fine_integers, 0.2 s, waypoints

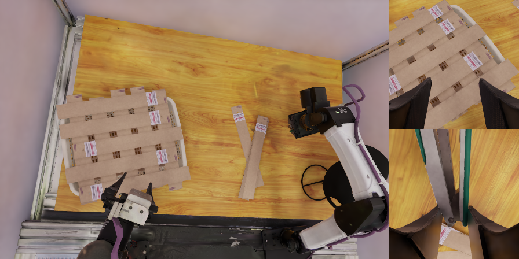R 414 -331 81, 8 -47 -88, -97 -24 4, 30. L 251 231 266, 85 -35 -39, -40 -91 -5, 58. Camera 302 198 827, 13 -19 -97, -2 -98 19
41406,-33059,8109,21801,-16922,5221,3014,25057,23096,26607,24175,-5486,16119,5789

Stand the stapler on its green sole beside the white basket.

40600,-29008,11478,24674,-15137,6441,2380,25780,20572,26355,22795,-9313,16322,5815
